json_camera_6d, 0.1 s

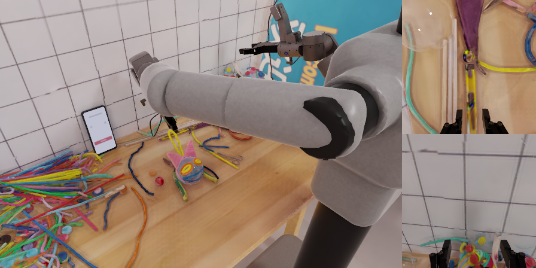R 181 -325 1082, -70 -17 70, 69 -43 58, 70. L -104 -22 1036, 23 63 74, 53 56 -64, 28. Camera 645, 0 -80 -60
{"right": {"position": [0.181, -0.325, 1.082], "rotation": [-0.200, -0.885, -0.421, 0.689, -0.433, 0.582], "gripper": 0.070}, "left": {"position": [-0.104, -0.022, 1.036], "rotation": [0.820, -0.536, 0.203, 0.525, 0.562, -0.639], "gripper": 0.028}}

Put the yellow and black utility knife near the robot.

{"right": {"position": [0.181, -0.325, 1.082], "rotation": [-0.200, -0.885, -0.421, 0.689, -0.433, 0.582], "gripper": 0.070}, "left": {"position": [-0.102, -0.023, 1.037], "rotation": [0.821, -0.535, 0.198, 0.522, 0.565, -0.639], "gripper": 0.028}}
